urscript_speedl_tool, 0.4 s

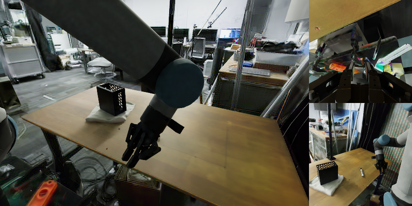R -64 332 318, -53 77 -36, 57 1 -82, 23. Camera 425, 1 44 90, 100 -1 0

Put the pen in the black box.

speedl(in_tool([0.020, 0.113, 0.104, 0.03, -0.13, 0.05]), a=5)
rq_move(187)
